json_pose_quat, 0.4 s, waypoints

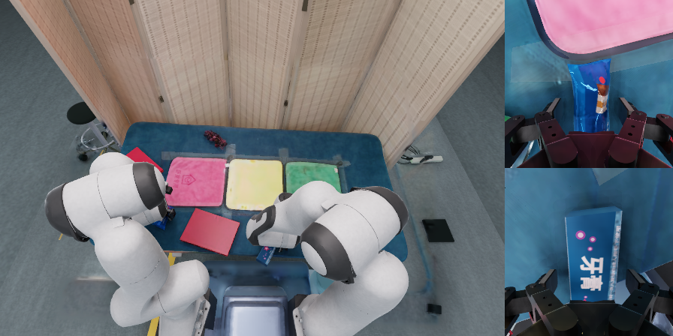R 251 -67 20, -18 9 -98, -44 -90 0, 80. L 344 422 19, 0 0 -100, -18 -98 0, 64. Camera -87 17 1123, 55 2 -84, 7 -100 2
{"right": {"position": [0.251, -0.067, 0.020], "rotation": [0.024, -0.969, 0.226, 0.100], "gripper": 0.080}, "left": {"position": [0.344, 0.422, 0.019], "rotation": [0.001, 0.996, -0.093, 0.002], "gripper": 0.064}}

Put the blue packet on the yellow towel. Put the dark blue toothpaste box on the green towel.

{"right": {"rotation": [0.025, -0.968, 0.229, 0.101], "gripper": 0.040}, "left": {"position": [0.343, 0.422, 0.019], "rotation": [0.001, 0.996, -0.092, 0.002], "gripper": 0.032}}
